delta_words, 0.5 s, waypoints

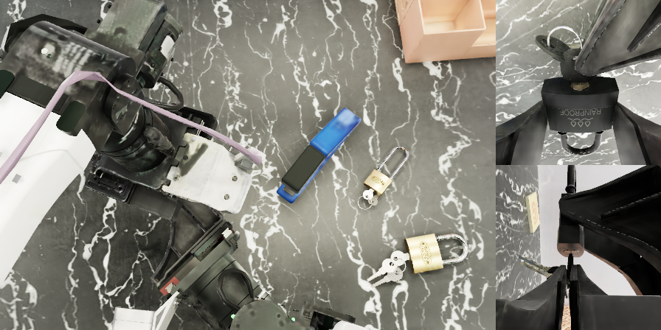R -74 609 118, -70 2 71, -1 -100 3, 5. L -110 604 150, 23 97 -9, -36 0 -93, 55. Camera 750, 1 97 24, 100 -1 0

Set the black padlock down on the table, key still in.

R right 6 down 1 near 5 tipaway 1 tipright 1 open 17 L right 6 down 3 near 5 tipnear 1 cw 1 close 41
